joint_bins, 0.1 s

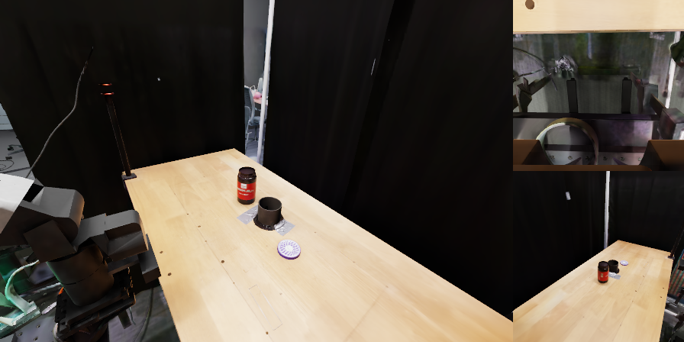R joints -2 83 44 -49 -1 -5, 181 -9 41, 3 1 -100, 6 -100 -1, 34. Camera 321 -329 480, 49 74 -47, 85 -53 5

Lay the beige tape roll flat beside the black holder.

128 129 126 131 128 128 114
